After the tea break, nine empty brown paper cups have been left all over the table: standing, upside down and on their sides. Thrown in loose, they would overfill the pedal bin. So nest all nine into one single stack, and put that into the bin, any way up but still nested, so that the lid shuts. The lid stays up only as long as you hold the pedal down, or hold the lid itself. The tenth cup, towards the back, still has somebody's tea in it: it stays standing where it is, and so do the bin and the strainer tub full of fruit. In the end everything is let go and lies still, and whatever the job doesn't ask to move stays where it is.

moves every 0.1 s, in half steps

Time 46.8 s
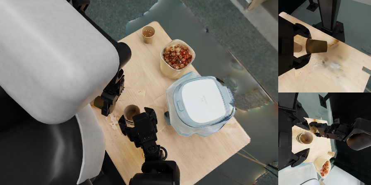C573 R495710300477563574595499530073e499642172 L467746310491597477545524586070e428641370

R567440468507552498460 L521390500463518452490
R576472471506560500460 L519392493455524445490
R565536474506556502460e404504488 L510394498454524444490
R558580479506550502460e402526513 L507394495454522444490
R549620474502546504472 L507400498455522445490
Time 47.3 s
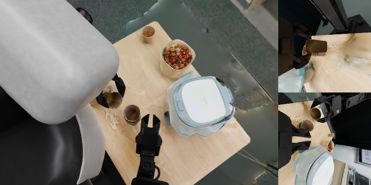C573 R513713295515558580599498483006e481640168 L476717308529573438574524563070e402619385

R551622478502544501487 L506404500454522447490
R548626481502542501500 L510410506454520447490
R548622484504542501500 L513412506454520447490
R542602486503534500500e454544571 L513430503463516454490
R529584488502526501500e469536563 L516446500472512465490
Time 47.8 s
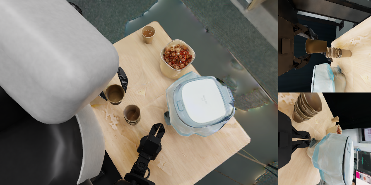C573 R524741291541556572587500451000e468650181 L479693307539526412591506541070e397619383

R521542494502516501500 L507474498486506483490
R510516495 L504496501497502495490e497516492
R506500500 Le492508493
hold
hold
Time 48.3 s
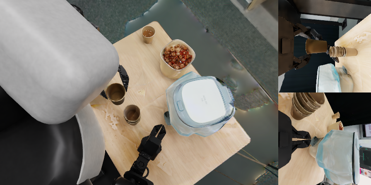C573 R526744290544556571585500447000e466653185 L480691307538521410592503540070e398623382

R504498501
hold
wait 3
R511508518 L520500480
R524514534 L543502460
R529522549 L559498445
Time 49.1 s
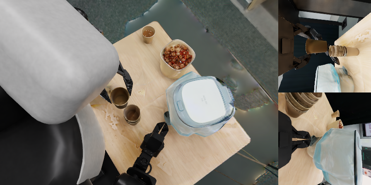C573 R530746294545556570584500446000e468655189 L485693302538522410592503540070e401625381

R531530553 L561500445
R520536538 L547508456
R512534523e535516530 L533514468
R501534508e532510518 L519532487
R499530504 L510540495
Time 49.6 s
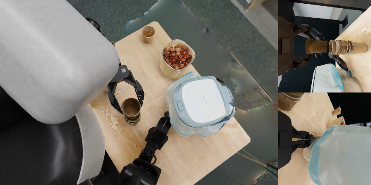C573 R534753301545555571584500446000e475659198 L494697294538521410592502540070e408633377

R496518502 L501554498
R493514496 L500564497
R490512494 L497568497e516548461
R490512494e516498490 L497568497e515546458
R490512494e519498490 L502548501
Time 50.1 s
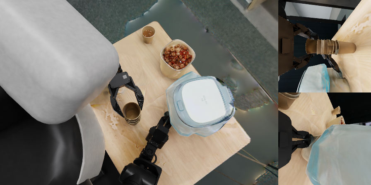C573 R535754302545554571584500446000e477660199 L494712294538521410592503539070e412642370

R488512495 L502532501
R490512494 L502514501500500500519
R490512494 L501504498500500500519
R490512494 L494480513500500500516
R490512494 L489462528503500500508
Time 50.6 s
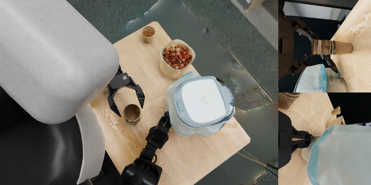C573 R535754302545554571584500447000e478660198 L493713295538521410592503539088e413642370

R490512494e514498493 L485468548520502507506
R490512494e515498492 L482480554535504512505
R488512492 L482500554551506515500
R488512492 L484524549562508520500
R488512492 L486528544567510521500
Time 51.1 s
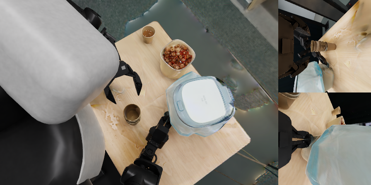C573 R535754302545554571584500446000e480660198 L488717309527562427593502536093e407626382

R488512492 L487526542565510520500
R488512492 L489520531551508515500
R488512492 L493514518539508513500
R488512492 L496506502520506507500
R488512492e510498495 L502494491
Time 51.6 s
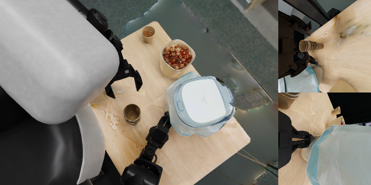C573 R535754302545554571584500446000e480660198 L486722316516587453595500532093e413624384

R488512492e510498495
R490512494
R490512494
R490512494
R490512494
R488512492
R488512492
R490512494
R490512494
R488512492
R488512492
R487518491 L504516490
R485524490 L506532481
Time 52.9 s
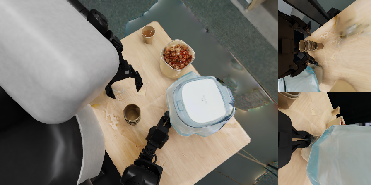C573 R535754302545553571584500446000e482660198 L487724315516587453595500532093e414625383

R484530488 L510558461
R482532487495498503500 L513576448
R481532486495498503500 L516580439e560544470
R478532486495498503500 L513578442e563536470
R478532486495498503500 L513562458
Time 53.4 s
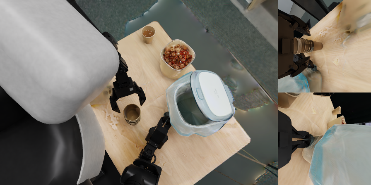C573 R535757302546553571584500446000e482660200 L491741304516587453595500532093e425634377

R478530486495498503500 L508548467
R481526486495498503500 L507532477498500499492
R484520488495498503500e511498496 L503522481498500499492e526504491
R485518490e512498495 L502512491500500500463e527494500
R484518488496496502500 L503504497500502500467
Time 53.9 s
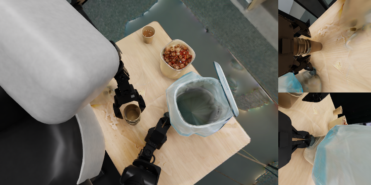C573 R534758301546554571584499446000e483660200 L492747299516587453595500532074e431637374

R484518488 L503500500500500500475
R484518488496498505500 L501500498500500500487
R485518490496498505500 L501480498500500500487
R485518490495498503500 L500460497500500500487e508474518
R485518490495498503500 L508430499498498499490e502462528
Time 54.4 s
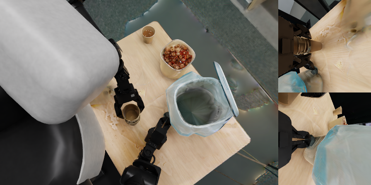C573 R534758301545553571584500447000e483660200 L491742299515587453595501532068e431634376

R485518490495498503500 L516414506498496496490
R484518488495498503500 L535404509497490492490
R484518488495498503500 L550400512494484489490
R485518490e510498495 L561396516493482486490
R484518488e510498495 L561396518493480486490
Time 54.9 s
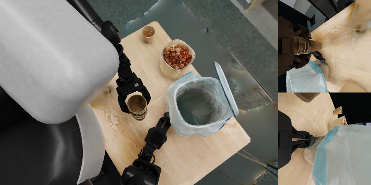C573 R534758302546554571584499446000e484660200 L500719302526584452590496543068e428626383

R484518488 L562396517493480486490
R484518488 L564396518493480486490
R484518488 L564394518493480486490
R484518488 L562394520493480486490
R484518488 L562396520493480486490
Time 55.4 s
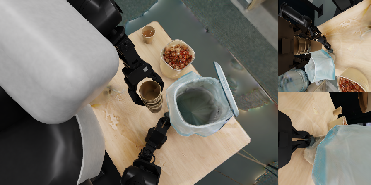C573 R534758302545554571585499447000e485660200 L514694306542577453581492559068e425620386

R484518488 L562396520496480486490
R484518488 L552414516496484489490
R484518488 L543428511496488489490
R484518488 L524460505498492493490
R484518488 L510482501
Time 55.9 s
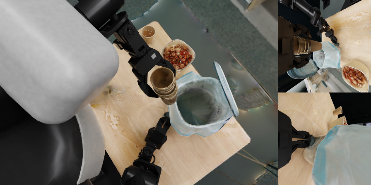C573 R534758302545554571585499447000e485660200 L523679309553573457573488568068e426617387

R484518488 L501496498
R484518488 L501496498
R484518488 L501498498
R484518488
R484518488
R484518488
R484518488
R484518488
R484518488
R484518488
R484518488
R484518488 L526500491501500498490
R484518488 L554500483504502495490
R484518488 L586500474508502491490
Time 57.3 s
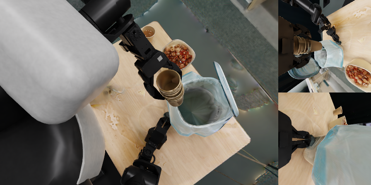C573 R534758302545554571585499447000e485660200 L531678307555572458572484567068e433619385

R484518488 L600504470511500491490
R484518488 L600512468508500494490
R484518488 L593520472508500497490
R484518488 L566550486506498505490
R484518488 L545572491505498512490
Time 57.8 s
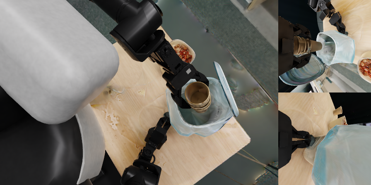C573 R534758302545554571585499447000e485660200 L552684301557573463571478566068e452623375

R484518488 L533588502504498517490
R484518488 L531590501504498517490
R484518488 L529592504504498517490
R484518488 L527592500504498517490
R484518488 L524592500504498517490
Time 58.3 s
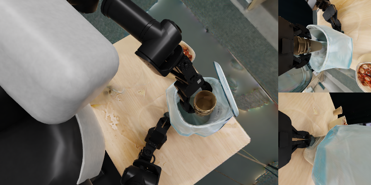C573 R534758302545554571585499447000e485660200 L560705301547581466573486567068e463627364

R484518488 L521590500502498515490
R484518488 L516584500502498515490
R484518488 L513580501504498514490
R484518488 L511574496505498512490
R484518488 L507574498504498514490
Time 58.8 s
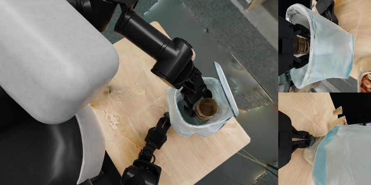C573 R534758302545554571585499447000e485660200 L564724301538587468573492568068e471630352

R484518488 L504562498504500511490
R484518488 L504552501503500508490
R484518488 L500530500502500504514
R484518488 L497512500500498503514
R484518488 L496486507500500500512
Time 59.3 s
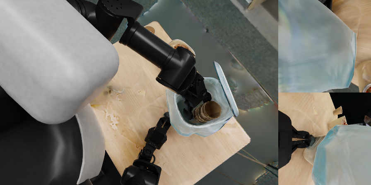C573 R534758302545554571585499447000e485660200 L565732300534589469574495568078e474631345

R484518488 L494468513500500497506
R484518488 L492444525501500493500
R484518488 L489430531501500493500
R484518488 L488420529499500492500
R484518488 L488418526499500492500
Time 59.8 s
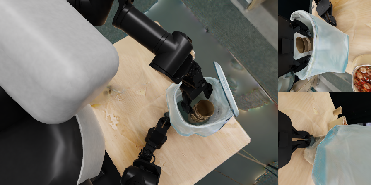C573 R534758302545554571585499447000e485660200 L562717305539587469573491568081e468627358

R484518488 L477410514499500489500
R484518488 L471402506498502487500
R484518488 L455404503495504488500
R484518488 L447410509493502486500
R484518488 L422432520491500489500
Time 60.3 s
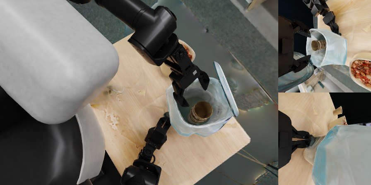C573 R534758302545554571585499447000e485660200 L552694307548580465573486567081e455623373

R484518488 L401452528488502492500
R484518488 L386466536488502495500e377476568
R484518488 L382470538488502495500
R484518488 L400478532490500496500
R484518488 L418488527493500499500
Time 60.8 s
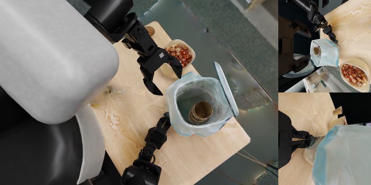C573 R534758302545554571585499447000e485660200 L528685314552573456573488568081e429618386

R484518488 L455494512
R484518488 L483502507
R484518488 L494504500
R484518488 L496504502
R484518488 L496504502
R484518488 L497504500
R484518488 L497504500
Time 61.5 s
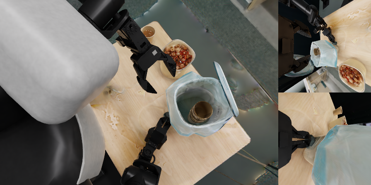C573 R534758302545554571585499447000e485660200 L524685315552573456573489568081e423616388

R484518488
R484518488
R484518488
R484518488
R484518488
R484518488
R486512488
R488504489
R489498491
R492494493
R494494495
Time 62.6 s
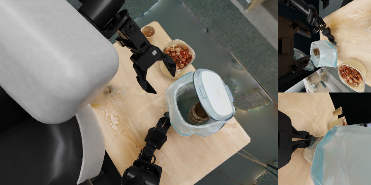C573 R533756301544555571585499447000e485659197 L524685315552573456573489568081e423616388

R495494496
R495496496
R497496495
R497498495
R495498493
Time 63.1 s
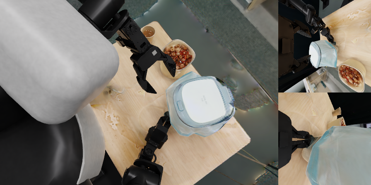C573 R534753302544555571585499447000e486658195 L524685315552573456573489568081e423616388

R497494495
R500490497
R490468481502500501528
R478448462503500500528
R459428435500500500540
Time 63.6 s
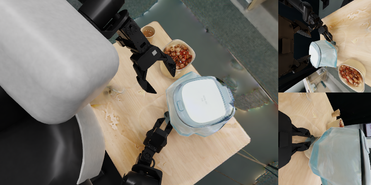C573 R531746295544556570585499447023e485654186 L524685315552573456573489568081e423616388

R445414420500500500540
R447424427502500501540e477436411
R453444438502500501540e478444433
R476470466500500500537
R492488488500500500525
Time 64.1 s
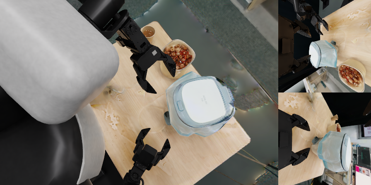C573 R521734281544556570585500447083e482642169 L524685315552573456573489568081e423616388

R502492504501500498514
R502496501501500498505
R500496503
R500496503
hold
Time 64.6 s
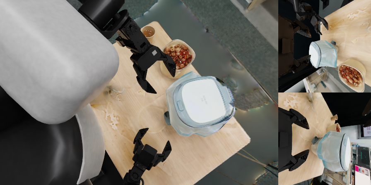C573 R521733281544556570585499447092e482642169 L524685315552573456573489568081e423616388

hold
hold
hold
hold
hold
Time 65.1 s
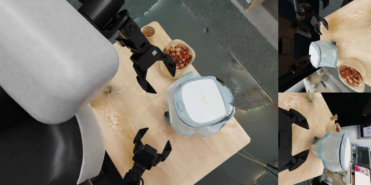C573 R521733282544556570585499447092e482642169 L524685315552573456573489568081e423616388

hold
hold
hold
hold
hold
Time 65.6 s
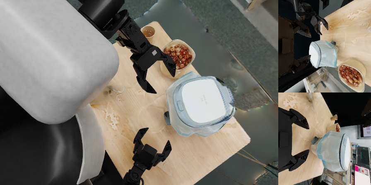C573 R521733282544556570585499447092e482642169 L524685315552573456573489568081e423616388

done
